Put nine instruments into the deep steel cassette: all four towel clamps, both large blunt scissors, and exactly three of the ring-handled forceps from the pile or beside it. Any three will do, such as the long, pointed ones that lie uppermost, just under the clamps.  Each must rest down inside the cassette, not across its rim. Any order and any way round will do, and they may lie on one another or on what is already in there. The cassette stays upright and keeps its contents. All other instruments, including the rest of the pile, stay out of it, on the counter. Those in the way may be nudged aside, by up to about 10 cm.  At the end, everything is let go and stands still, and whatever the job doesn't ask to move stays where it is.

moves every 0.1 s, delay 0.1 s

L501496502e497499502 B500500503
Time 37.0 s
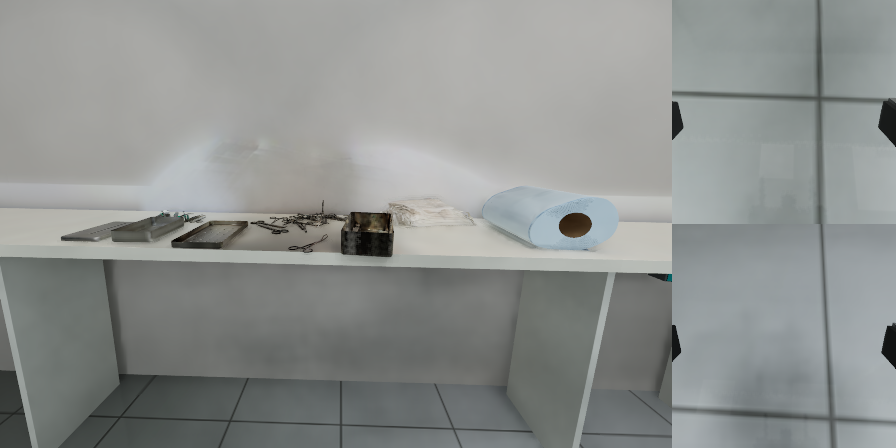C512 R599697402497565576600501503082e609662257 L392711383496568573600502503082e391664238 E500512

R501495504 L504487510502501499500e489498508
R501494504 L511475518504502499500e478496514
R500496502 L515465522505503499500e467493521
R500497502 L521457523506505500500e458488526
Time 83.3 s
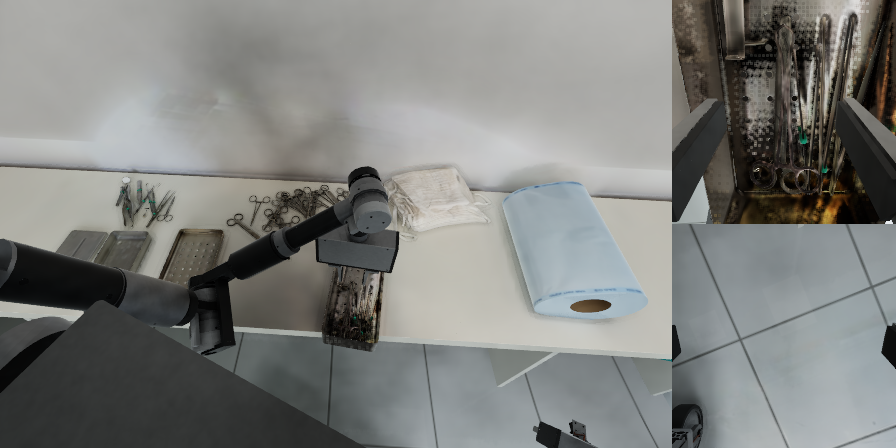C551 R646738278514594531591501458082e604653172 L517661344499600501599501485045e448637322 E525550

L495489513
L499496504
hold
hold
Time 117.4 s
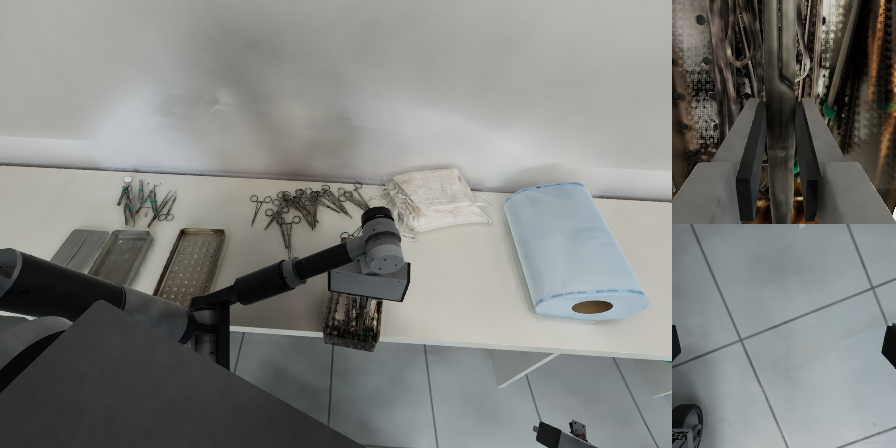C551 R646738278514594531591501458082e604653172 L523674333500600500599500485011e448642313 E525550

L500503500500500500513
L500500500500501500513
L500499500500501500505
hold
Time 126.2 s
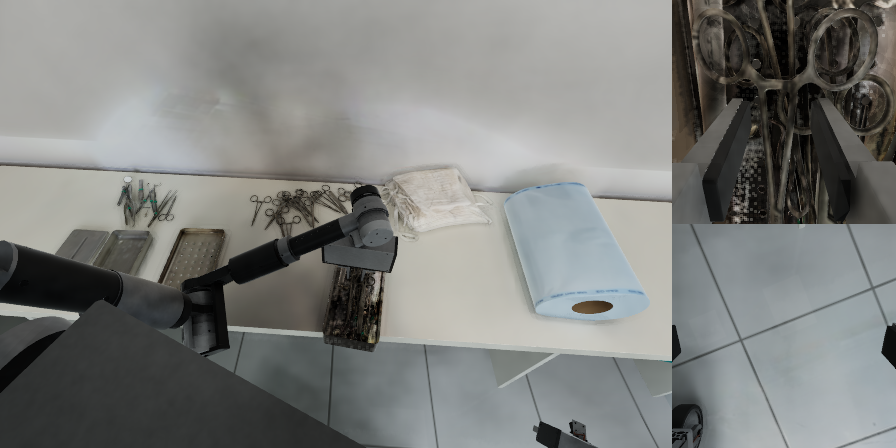C551 R646738278514594531591501458082e604653172 L520675353501600508599501485027e444639321 E525550

hold
hold
hold
L500486499
L500472498
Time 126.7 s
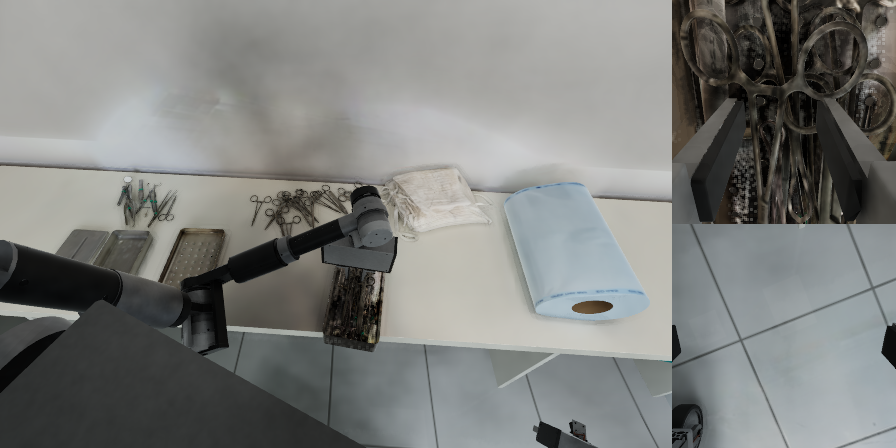C551 R646738278514594531591501458082e604653172 L520674353500600509599501485029e444638321 E525550

L500476499500500500516
L501484500500500499516
L498485505501499499505
L496483511e499491514
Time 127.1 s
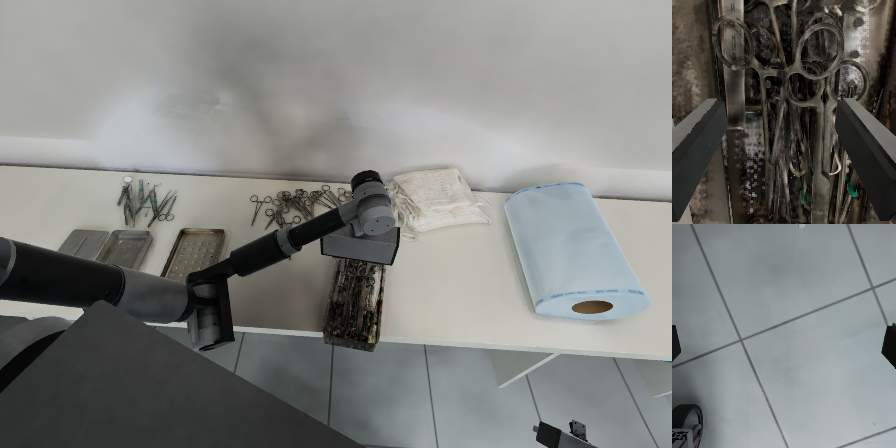C551 R646738278514594531591501458082e604653172 L519665353501600509599501484045e446636324 E525550

L493482516501498500500e497488518
L491482519501497500500
L495489512
L499497504
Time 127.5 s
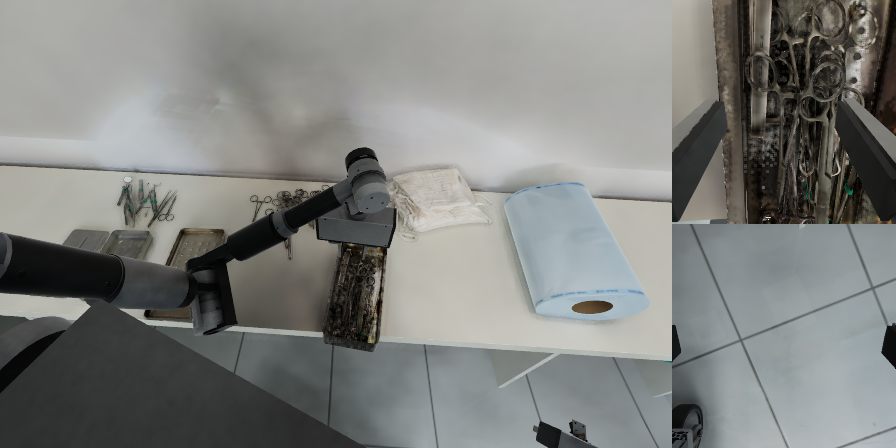C551 R646738278514594531591501458082e604653172 L517658358501600510599500488045e446633329 E525550

hold
hold
L496505516500498501500e496498505
L483517557502494501500e485493515
L462528601504489500500e471488525
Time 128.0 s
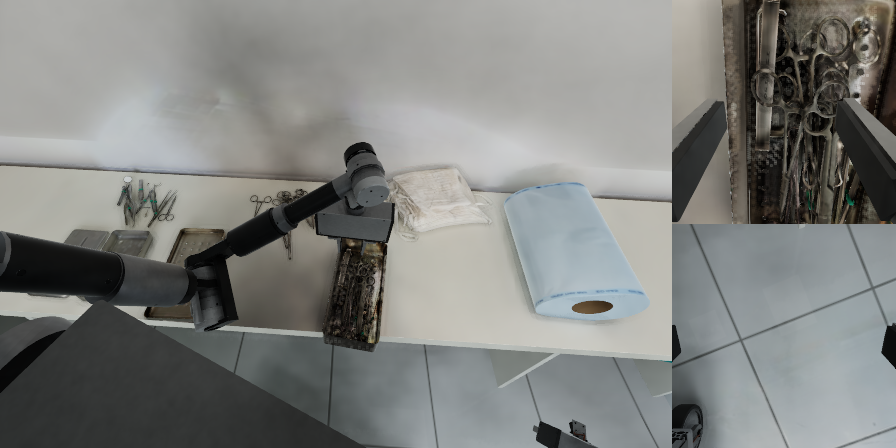C551 R646738278514594531591501458082e604653172 L516660365501599510599500489045e444631331 E525550

L441529620504486500500e466484528
L433523610505486500500e469483525
L447513574504490500500e478488517
L477504529501496500500e492494507
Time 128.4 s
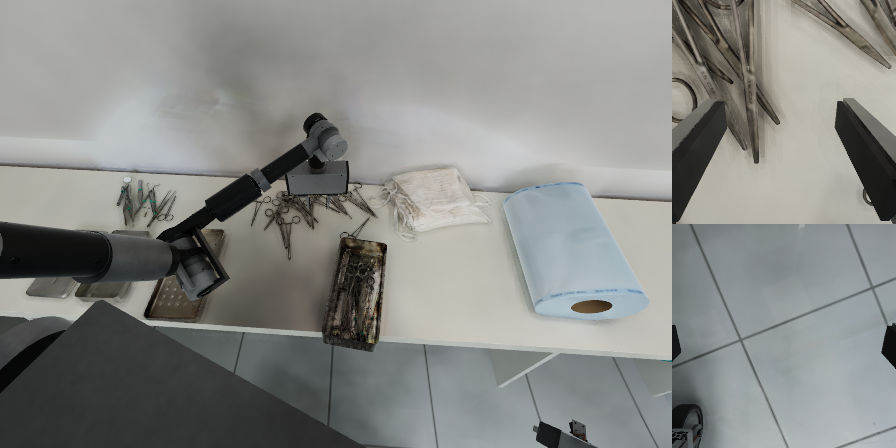C551 R646738278514594531591501458082e604653172 L492671410498599517600501508045e432626340 E525550

L496500505
hold
hold
hold
L501506498496500500471
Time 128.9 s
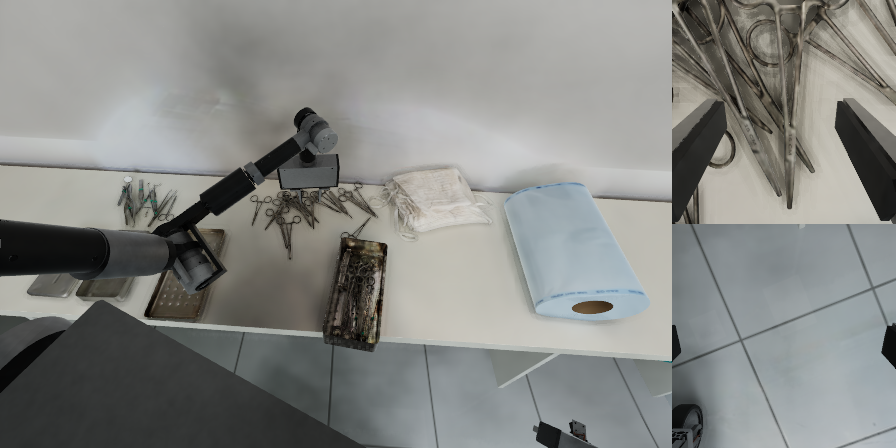C551 R646738278514594531591501458082e604653172 L489672414498598517599501510045e430625342 E525550

L503511496492500500471
L503509498493499499490
L503508498493499499500
L503511497491500499500
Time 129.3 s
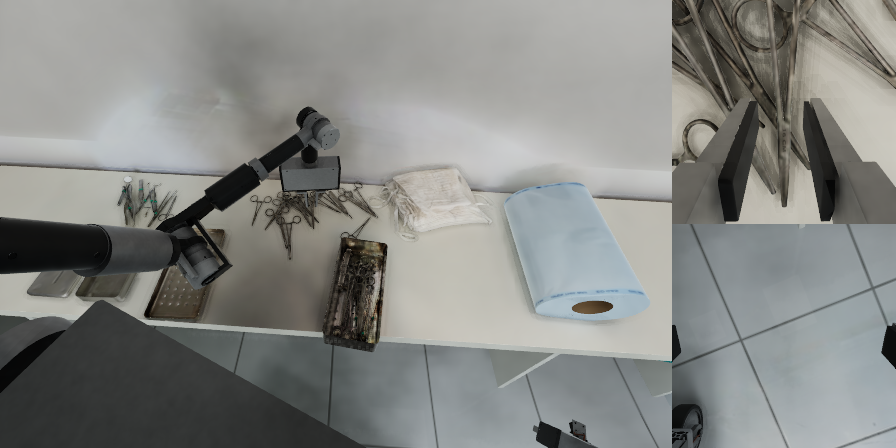C551 R646738278514594531591501458082e604653172 L490675413498600508599501510018e433623343 E525550

L503508498493500499500
L501509500
L500512500
L499511499
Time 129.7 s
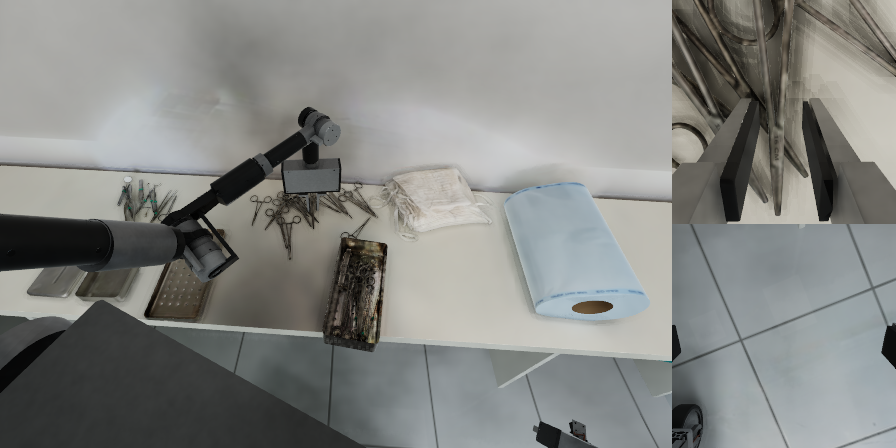C551 R646738278514594531591501458082e604653172 L491679412499600501599501510017e435620345 E525550

L500508500
L500505500500500500490
L500501499500500500490
L500500500
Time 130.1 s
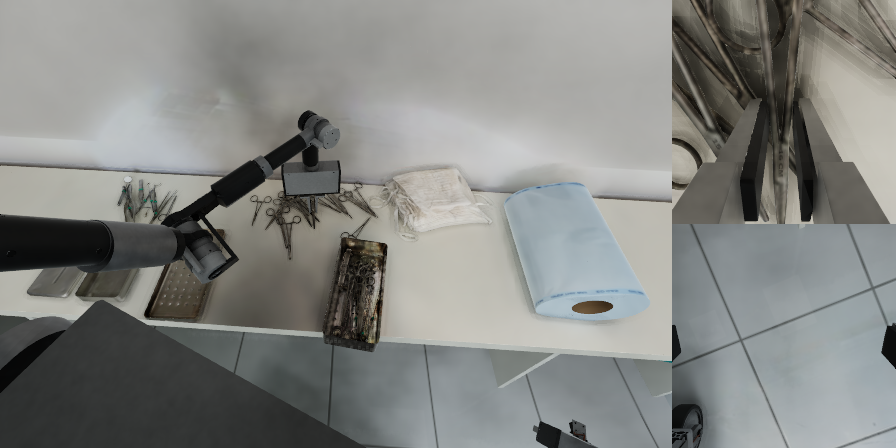C551 R646738278514594531591501458082e604653172 L491681413500600501599500511009e435621345 E525550

hold
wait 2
L500494499
L500488499
L500475500
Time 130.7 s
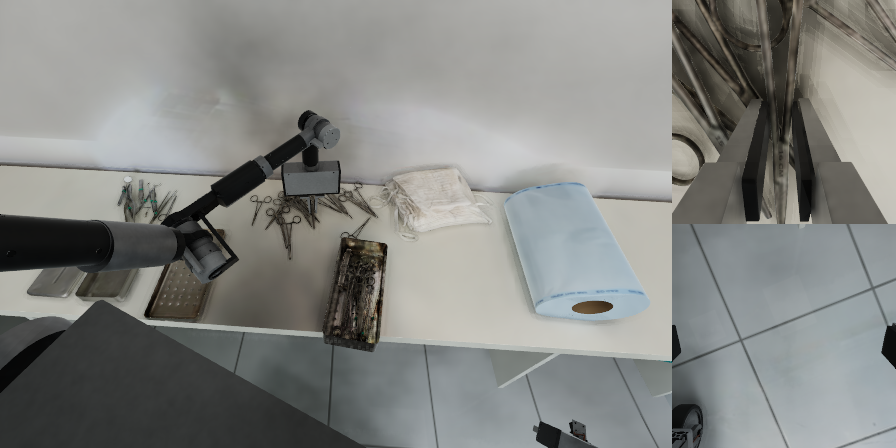C551 R646738278514594531591501458082e604653172 L490681412499600500599501511009e435621345 E525550

L500463501
L505462493501502500500
L509467484501503500500
L513471475500504500500
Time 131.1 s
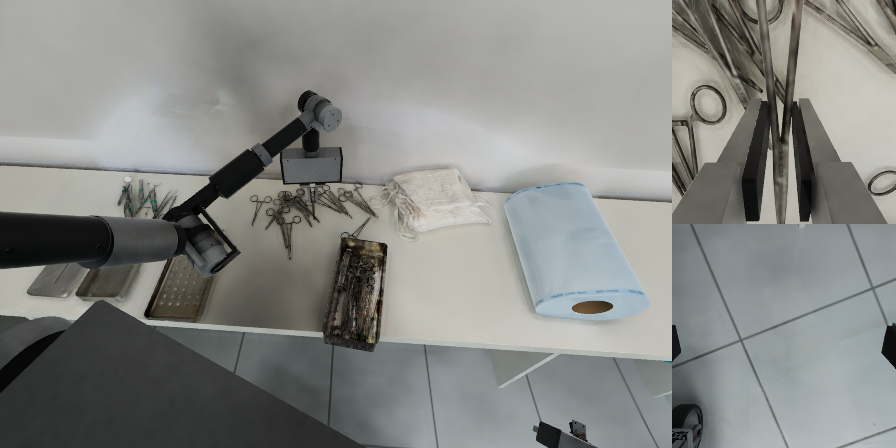C551 R646738278514594531591501458082e604653172 L492667410499600500600501509009e436619346 E525550

L516471470500504499500
L511484482
L504496495
hold
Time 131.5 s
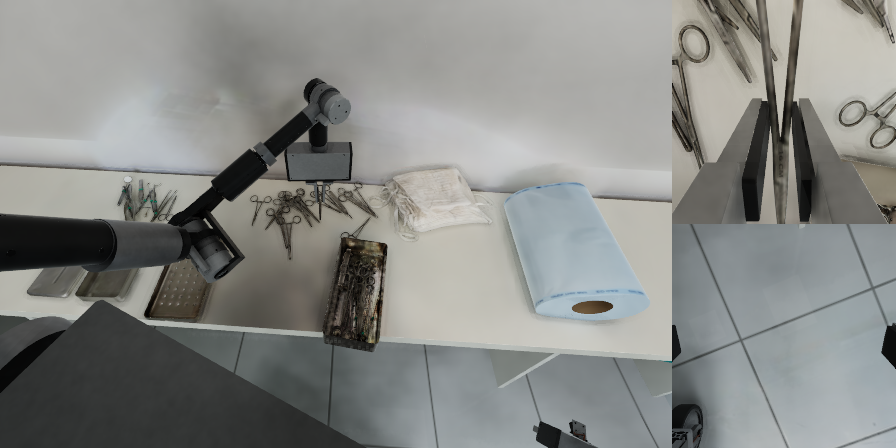C551 R646738278514594531591501458082e604653172 L497657401500600501600500505009e439620344 E525550

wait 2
L509505485500502501500e506505494
L531514447500507503500e519519476
L554518404500513503500e533532454
L561511381499514500500e539536440
